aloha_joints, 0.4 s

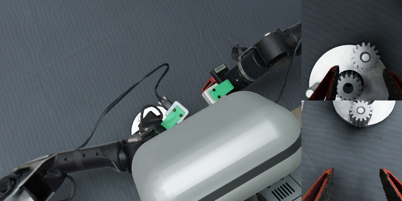R joints 5 118 -36 -31 -51 -12, 220 -159 70, -4 56 -82, 100 7 0, 55. L joints 0 160 -41 56 88 -39, 220 -20 59, 14 -43 -89, -95 -31 0, 54. Camera 169 62 1031, 13 -8 -99, -51 -86 0
[-0.006, 2.787, -0.717, 0.984, 1.528, -0.672, 0.58, 0.087, 2.064, -0.633, -0.538, -0.898, -0.215, 0.59]

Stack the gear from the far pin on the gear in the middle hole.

[0.021, 2.798, -0.767, 1.003, 1.449, -0.582, 0.60, 0.087, 2.064, -0.633, -0.538, -0.898, -0.215, 0.59]
